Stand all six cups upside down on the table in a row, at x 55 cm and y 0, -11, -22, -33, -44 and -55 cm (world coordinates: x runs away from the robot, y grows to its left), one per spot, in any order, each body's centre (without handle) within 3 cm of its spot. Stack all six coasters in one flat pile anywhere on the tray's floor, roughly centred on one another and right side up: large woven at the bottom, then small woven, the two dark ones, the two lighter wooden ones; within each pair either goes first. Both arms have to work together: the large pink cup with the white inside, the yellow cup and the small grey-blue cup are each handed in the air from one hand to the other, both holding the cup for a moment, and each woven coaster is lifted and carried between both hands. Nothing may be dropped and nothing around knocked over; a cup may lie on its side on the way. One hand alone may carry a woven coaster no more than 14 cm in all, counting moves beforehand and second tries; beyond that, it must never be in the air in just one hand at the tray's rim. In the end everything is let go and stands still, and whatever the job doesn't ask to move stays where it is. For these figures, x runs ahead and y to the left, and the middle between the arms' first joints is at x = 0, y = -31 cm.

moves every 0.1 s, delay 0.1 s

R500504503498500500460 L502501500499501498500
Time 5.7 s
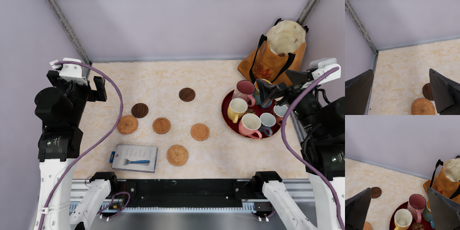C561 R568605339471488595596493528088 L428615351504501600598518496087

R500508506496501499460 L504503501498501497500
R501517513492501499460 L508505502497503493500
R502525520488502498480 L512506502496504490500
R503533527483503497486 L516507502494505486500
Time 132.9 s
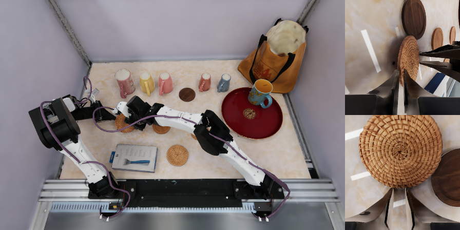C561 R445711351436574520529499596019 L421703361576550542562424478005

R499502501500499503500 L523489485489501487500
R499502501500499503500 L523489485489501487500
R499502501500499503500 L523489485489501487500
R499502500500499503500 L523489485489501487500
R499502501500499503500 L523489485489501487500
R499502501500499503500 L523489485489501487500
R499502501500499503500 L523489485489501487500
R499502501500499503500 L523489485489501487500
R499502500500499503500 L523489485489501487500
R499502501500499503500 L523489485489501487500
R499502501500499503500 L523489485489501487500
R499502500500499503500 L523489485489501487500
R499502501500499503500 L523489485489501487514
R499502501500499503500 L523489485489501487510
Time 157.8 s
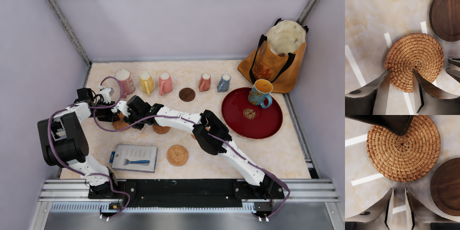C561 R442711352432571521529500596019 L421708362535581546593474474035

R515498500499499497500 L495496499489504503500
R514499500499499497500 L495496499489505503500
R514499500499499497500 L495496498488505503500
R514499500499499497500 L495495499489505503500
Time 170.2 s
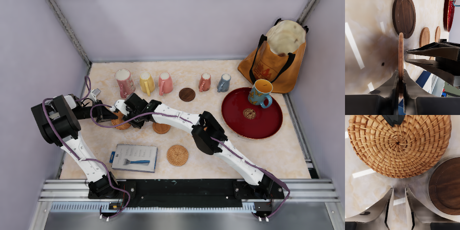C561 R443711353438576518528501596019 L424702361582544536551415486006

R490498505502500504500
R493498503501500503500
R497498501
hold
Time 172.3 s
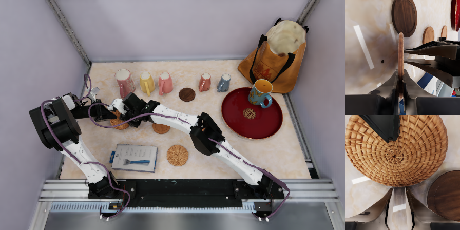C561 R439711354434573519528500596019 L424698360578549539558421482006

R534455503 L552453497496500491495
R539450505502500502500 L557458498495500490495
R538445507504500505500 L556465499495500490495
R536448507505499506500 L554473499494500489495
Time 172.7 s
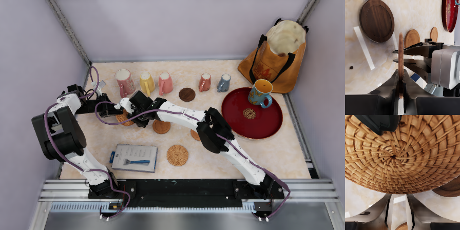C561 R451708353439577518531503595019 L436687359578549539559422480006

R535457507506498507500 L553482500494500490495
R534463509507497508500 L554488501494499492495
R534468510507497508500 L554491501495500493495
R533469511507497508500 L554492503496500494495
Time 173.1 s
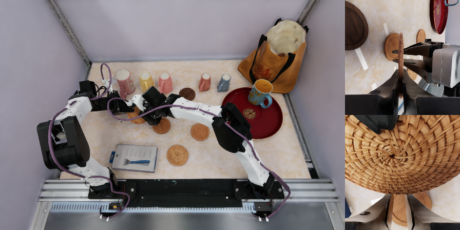C561 R466703351441579517532504595019 L451682358580548537556419482006

R532470512508498509500 L554492504497500494495
R532471512508498509500 L554494504497500494495
R533472512508497509500 L555494503498500494495
R533472513509497509500 L554494504498500495495
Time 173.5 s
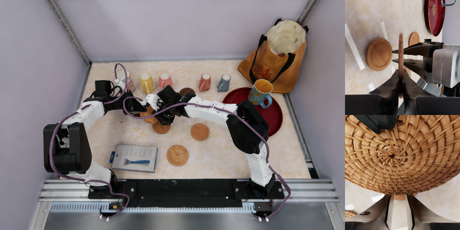C561 R479702351441579516533505594019 L464682358580548536556419483006

R532472513509497509500 L554493504499500495495
R532472512509497509500 L554493504499500495495
R533473512509497509500 L554495503499500495495
R533475511509497508500 L554497503499500496495
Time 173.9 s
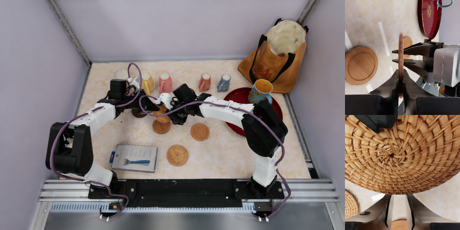C561 R495701351441579517534505594019 L480681359581547536555418483006

R535477510509496507500 L556499503499501496495
R535479510508496507500 L557501504498501496495
R535479510508496507500 L557501505498501496495
R536477511509496507500 L559498506499501496495
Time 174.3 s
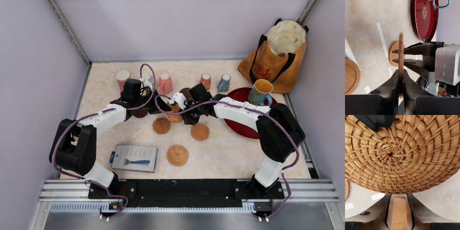C561 R509701351440578518535506594019 L494681358581547535555418484006

R536476510509496506500 L560495506500501496495
R536477508509496506500 L560495506500501496495
R537479507508495506500 L560496505500502497495
R537481505507494506500 L561497504500502497495
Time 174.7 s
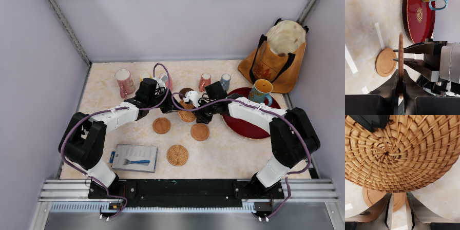C561 R523700352440577520537504593019 L508681359581547535554418484006

R537482504506494505500 L561497503500502497495
R537483502506494505500 L561498502500502497495
R537484500506494504500 L561498501500502496495
R537485499505494504500 L561498500500502496495
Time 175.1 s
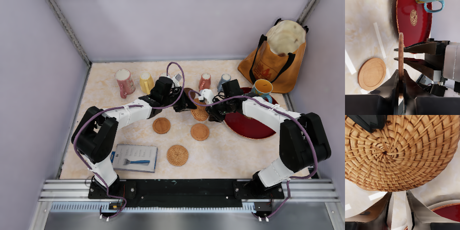C561 R536699353440577522538504592019 L520680359581547535555418484006

R537486498505493504500 L562499500500502496495
R538487497504493505500 L563498500500502497495
R538487496504493505500 L563498499500502497495
R537487495503493505500 L562499498500502497495
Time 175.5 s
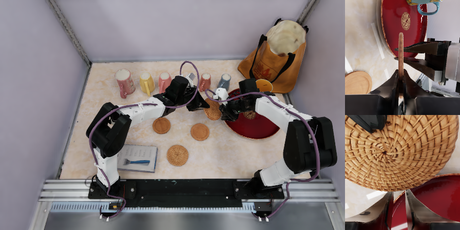C561 R553698354440576524539502592019 L537680360582547534554417483006

R536487494503493504500 L561498497500502497495
R536486495503493504500 L560498498500501497495
R536485497503493504500 L560497499501501497495
R536487497502493505500 L560498500501500497495
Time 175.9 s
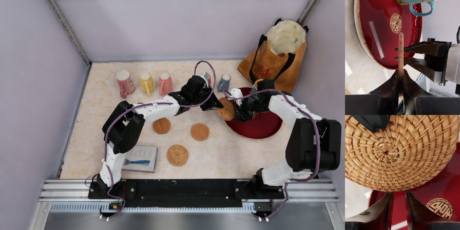C561 R568698353441576526540500592019 L552680360582547532554417483006

R534490496501493506500 L559501499
R534492494500493506500 L559503498
R534493492499493506500 L559504497500501497495
R527492492499494506500 L553503497
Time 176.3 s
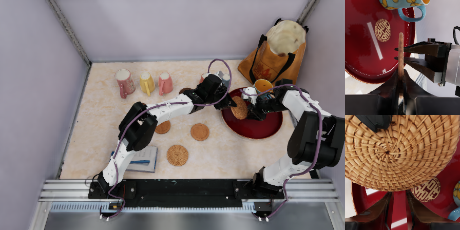C561 R582697354441576526539498592019 L567680360583546532553417482006

R524500492499494507500 L550511496
R521506492499495506500 L546516495
R513505493499495507500 L538516496
R507508493499496507500 L531520496
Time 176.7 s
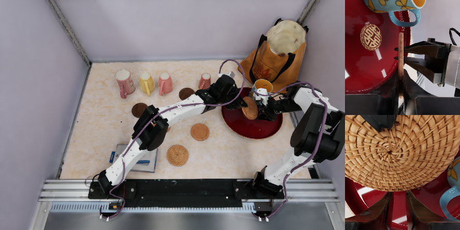C561 R594700354441576526538498592019 L579682361583546531553417482006

R503506494499496507500 L524518496
R501506495500497506500 L521518498501500497495
R499503496500498506500 L520514498502500497495
R499502497500498506500 L519513498502500496495
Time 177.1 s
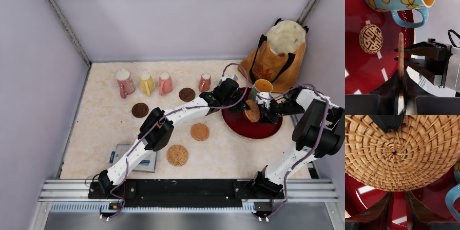C561 R597704353440576524536499593019 L582687360583547530554417483006

R498503496499499506500 L517511497502500496495
R498506496499499506500 L516510497503500496495
R499505496499499505500 L517511498503500496495
R498503496500499505500 L516509499503500496495
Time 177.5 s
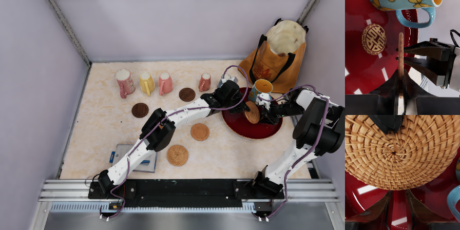C561 R598707353439575524535499594019 L583690360582548530554418484006

R498503494499499505500 L515511499503500496495
R498505493499500505500 L515510500503500495495
R498504492498500506500 L514506501504500495495
R497503491497500506500 L514505501504500495495
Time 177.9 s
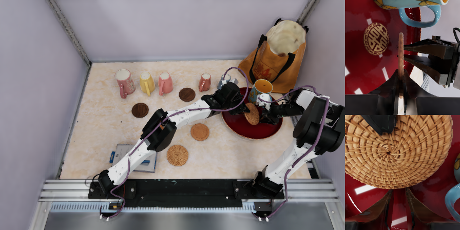C561 R599708354439575525534497594019 L584693360582549530554418484006

R495501491497500506500 L513507501503500496495
R494499492497500506500 L512508500503500496495
R494498492498500506500 L512507500503499496495
R494498492497500506500 L512506500503500496495
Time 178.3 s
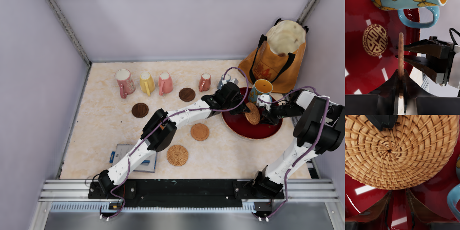C561 R600709354439575525535497594019 L584693360583548530554417483006

R494498492497500505500 L511506500502499497495
R493498492497499505500 L509503499502500497495
R493498494498499504500 L507496498502500497495
R494497496498499503500 L506488498502501497495
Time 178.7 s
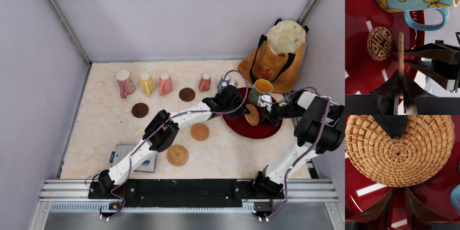C561 R600710353437574525535499594019 L586697360582547531554417483006

R495498498 L505486499502500497495
R494498498 L504487500502500497495
R495498499 L504487500502500497495
R495498499 L504487500502501497495
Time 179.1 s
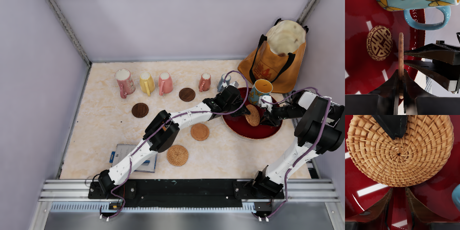C561 R600710352437574524535499594019 L586698360582547531554417483006

R495498498 L503487500502501497495
R495499498 L503488500502501497495
R495500498 L503490500501501497495
R495500498 L503490500501501497495
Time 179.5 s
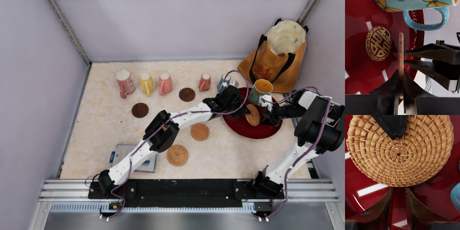C561 R600709353437574524535499594019 L586697360582547531554417483006

R496502497 L502493500501501497495
R498504497 L501495501501501497495
R498506496 L500499501501501497495
R499507496 L499502501501500497495
R500506496 L499505501501500497495
R500506496 L499506501501500497495
R500503497 L499504502501500497495
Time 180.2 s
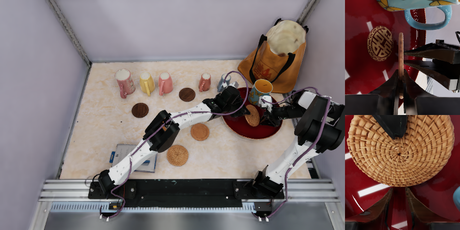C561 R600710352436573523534500594019 L586698360583547531554418482006

R500502497 L498505502
R500502497 L498507502
R500502497 L497508503
R500502497 L496509503
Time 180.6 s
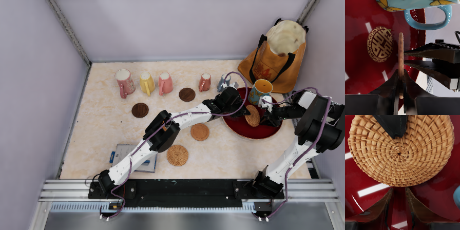C561 R601710352436573524534500594019 L586699360583545531552417481006

R500502496 L495510503
R500502496 L494510503
R500501496 L494509503
R500501497 L494508503
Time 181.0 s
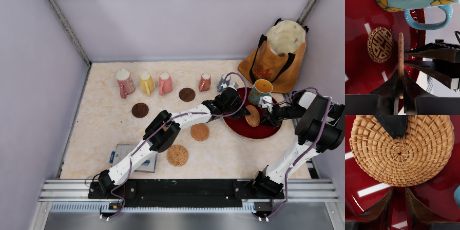C561 R601711352436573524534500594019 L586699360584544531551416481006

R500501497 L493508503
R500501497 L493508503
R499501497 L493508503
R499501497 L493508503
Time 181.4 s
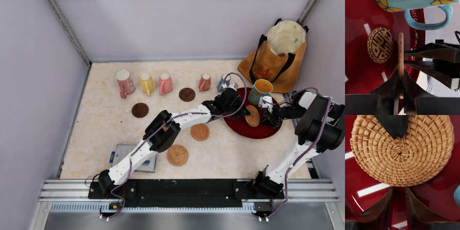C561 R601711352436573524534500594019 L587699360584544531551416480006

R499501497 L493508503
R499501497 L493508503
R500502496 L493508503499500503514
R500502496 L492509504500499505508
R501503496 L491508504501499507514
R509505501501501496500 L488513503500499512505
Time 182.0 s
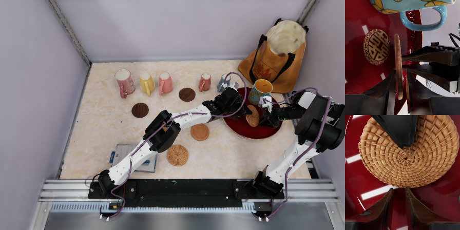C561 R598710351432570522534504594019 L587698360585541532549415479016

R513507503503501494500 L486515504500499514512
R515507504503500493500 L484519505500499517508
R515508503503500492500 L480530505500498519507
R515508503503500492500 L476541505499498521500
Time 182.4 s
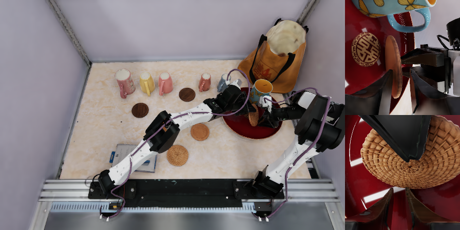C561 R597709350430568522535506594019 L589692360586540533548416475027

R516507504503500492500 L474550504498498522500
R516507504503500492500 L474553504498498523500
R515507504503500492500 L475550504498498522500
R512506504503500493500 L476550504499498522500
